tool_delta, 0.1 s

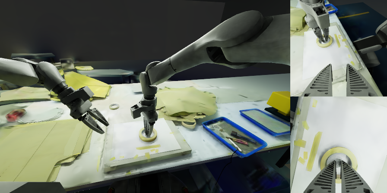R 16 507 515, -1 100 0, -44 0 90, 14. L -203 397 443, 61 79 -7, -11 0 -99, 45. Base. Camera 553, 0 46 89, 100 0 0

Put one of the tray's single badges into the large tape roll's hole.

R500500500500500500498 L500500500500500500501 B500500500
